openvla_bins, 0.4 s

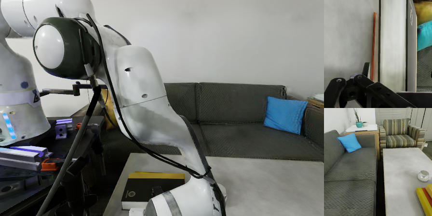R -35 349 648, -29 10 95, 1 -99 11, 89. Camera 617, 0 -95 -32

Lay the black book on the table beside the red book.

128 128 128 128 128 128 255
